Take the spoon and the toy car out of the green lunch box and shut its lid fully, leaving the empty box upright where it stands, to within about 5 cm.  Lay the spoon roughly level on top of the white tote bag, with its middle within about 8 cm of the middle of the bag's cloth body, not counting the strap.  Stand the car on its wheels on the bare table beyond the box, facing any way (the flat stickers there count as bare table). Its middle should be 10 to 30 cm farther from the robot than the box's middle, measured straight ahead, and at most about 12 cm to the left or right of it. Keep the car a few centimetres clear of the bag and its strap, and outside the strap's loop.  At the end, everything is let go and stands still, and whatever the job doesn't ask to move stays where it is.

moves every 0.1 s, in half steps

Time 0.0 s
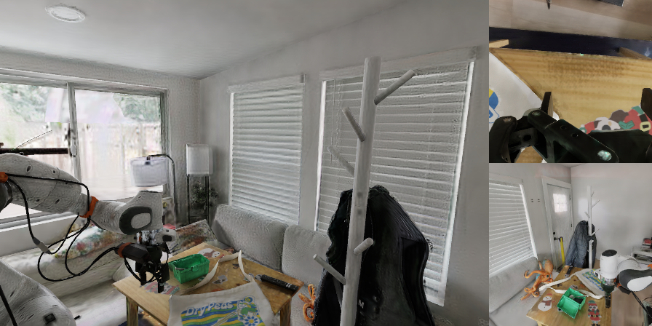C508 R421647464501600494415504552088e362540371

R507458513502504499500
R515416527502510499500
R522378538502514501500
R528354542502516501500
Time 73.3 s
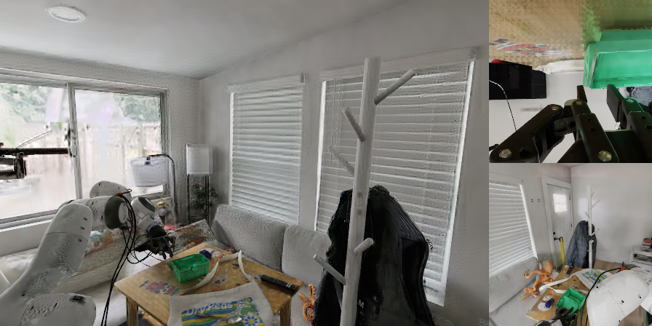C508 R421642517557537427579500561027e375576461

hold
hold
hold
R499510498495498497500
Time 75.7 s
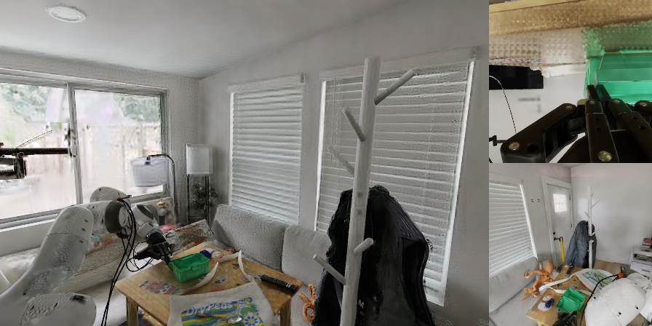C508 R421648516560531426578500563006e374581463

hold
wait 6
R500494500513500511495
R499488502526500520495
R496482501537500530495
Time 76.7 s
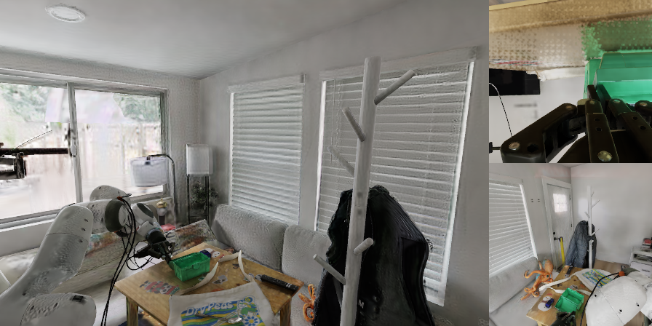C508 R421648519560536429576499564006e375578462

R492476492543504538495
R487474483545506540495
R486474477545506540495
R484474471544506540495
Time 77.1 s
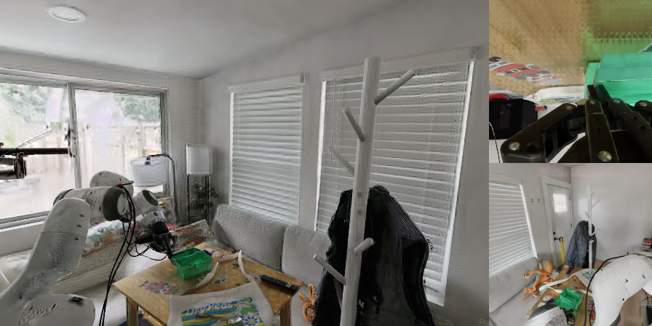C508 R422644521552561440576499565006e379564452

R483476467543506538495
R485478465543506538495
R485478465543506538495
R487480464542504541495
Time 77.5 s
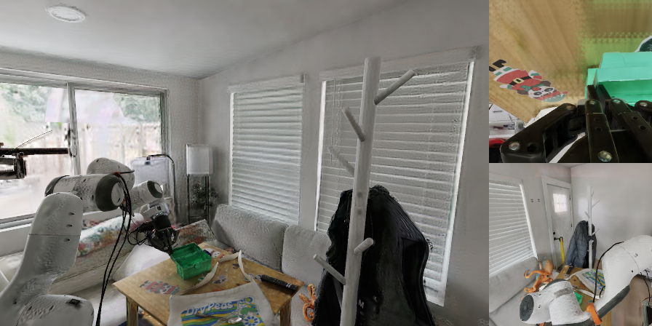C508 R422641521539580455577498564006e383552439

R489480464542504541495
R489480464542504541495
R489480464542502541495
R489480464542502541495
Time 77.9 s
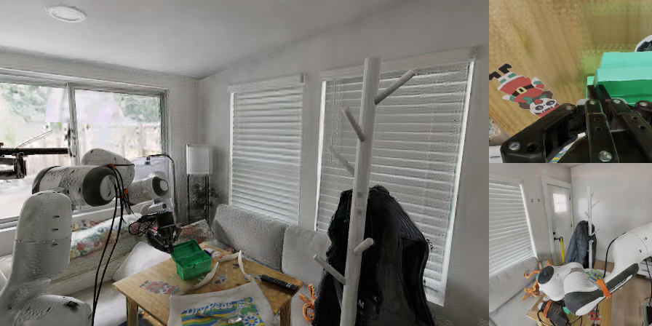C508 R423638520524593473577499564006e386543425

R491480465544502540495
R493480465544504540495
R495480466544504540495
R495480466544504540495
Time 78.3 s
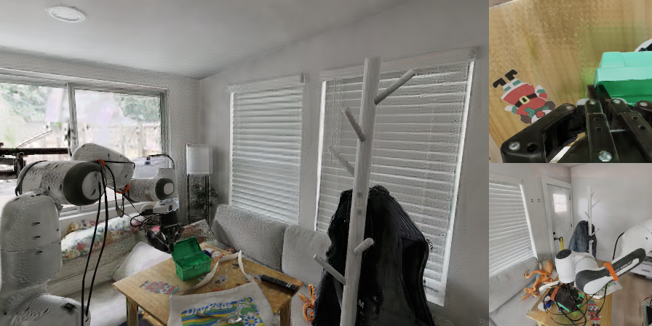C508 R423635517506600494577499564006e386538411

R496482468545502540495
R498482469545502540495
R499482471545502540495
R499482471545504540495
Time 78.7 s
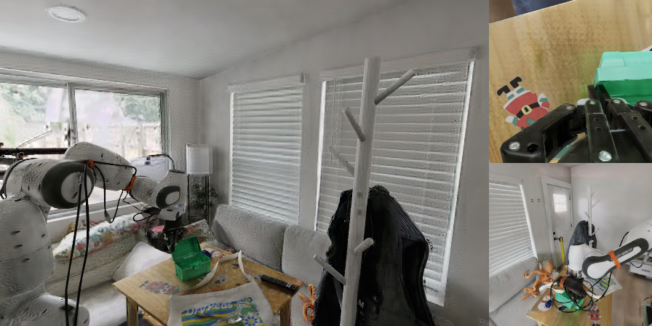C508 R425633515487598515577500564006e386536400

R499482473545504538495
R502484475545504538495
R502484477545504538495
R503486479547504537495
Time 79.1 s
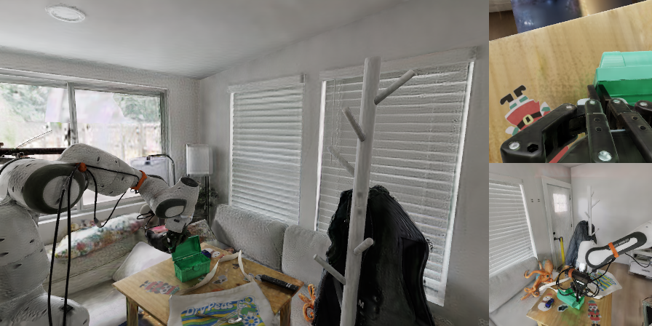C508 R426632512470589535577501564006e387536393

R503486479547504537495
R505488480547504537495
R503490481545504538495
R503492481545502540495
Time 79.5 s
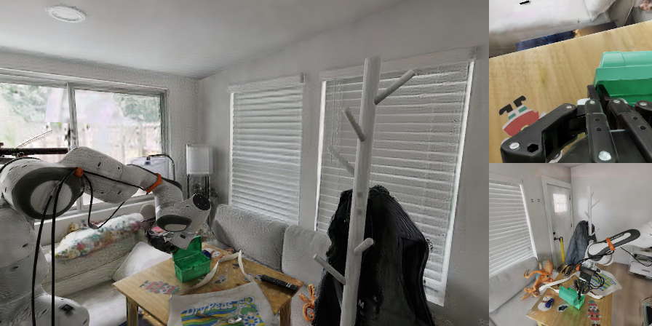C508 R428632509457573553578499563006e388536389

R501492481545502540495
R502494485545500540495
R506496490545500540495
R509498496545502538495
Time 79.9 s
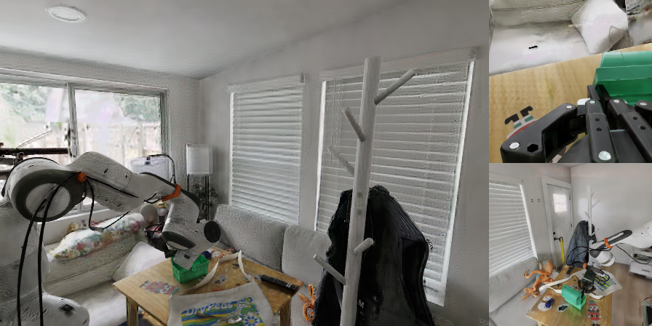C508 R429632505445551567577500564006e391536390

R514498498543502537495
R515498502532502527495
R517498504532502527495
R519498503532502527495
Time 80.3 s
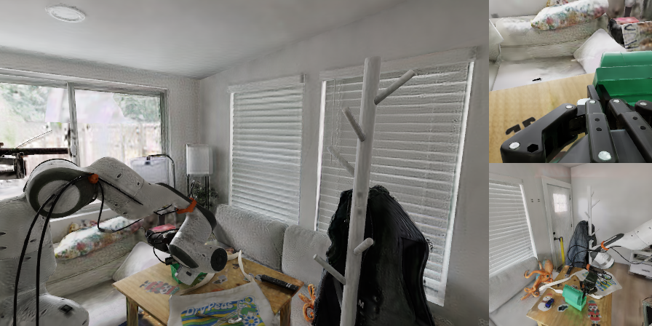C508 R428633503439531573577500564006e395537397

R522498505529504525495
R526498506526504522495
R527498508526504520495
R525496510518504514495
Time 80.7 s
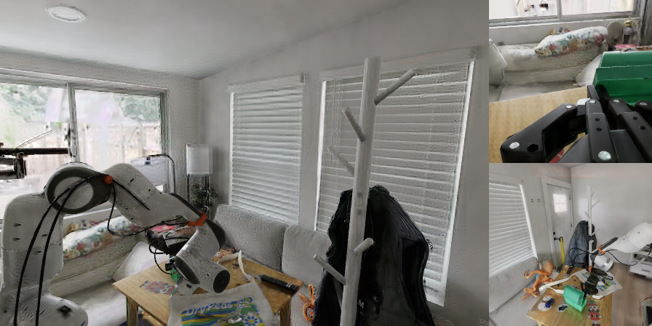C508 R429634502437516576577501564006e399539406

R525496510513504509495
R526494512508504506519
R525492510505504503519
R525492510505504503518
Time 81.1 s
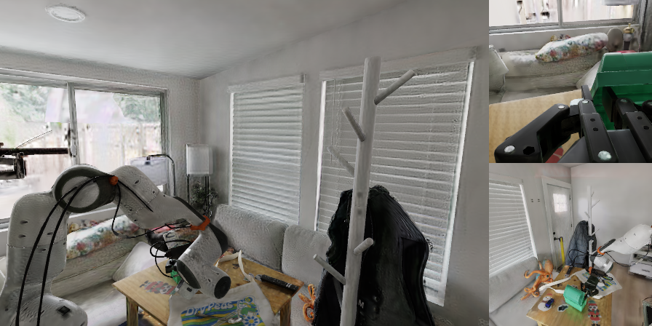C508 R429635502436513576577501564021e400540409

R523488510505504503507
R519486510505504503500
R512490507
R505494503
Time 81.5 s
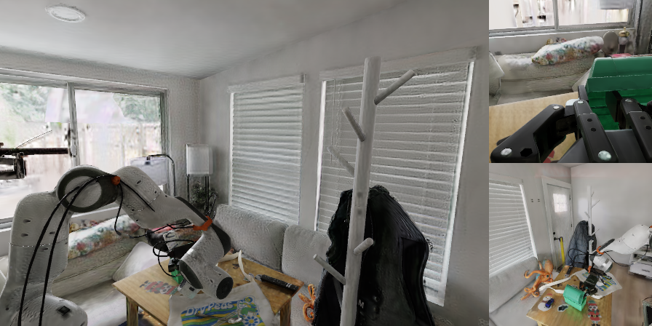C508 R432633503438511577578500563024e401541410

R501496502
hold
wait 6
R507506488493500496500
R515512478487500489500
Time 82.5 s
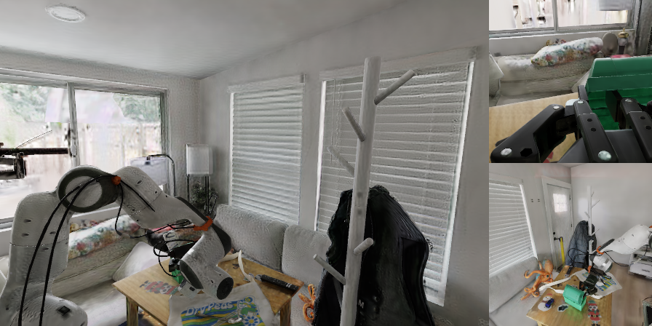C508 R432633503438511578578500563024e401541410

R523520469482500486500
R525524462479498485500
R523522461483498490500
R523524461488498493500
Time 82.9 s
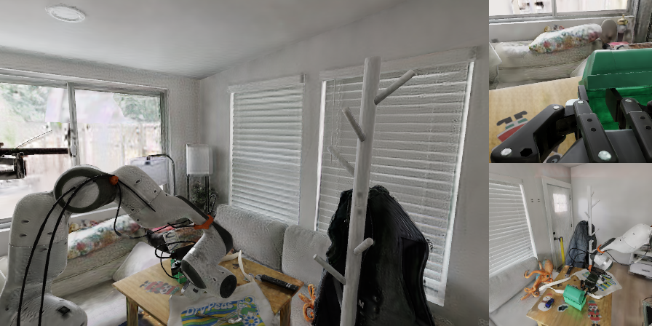C508 R436636499439518577578499562024e401540409

R524522459491498496500
R526520456491498496500
R527516454493496498500
R527512452495496497500
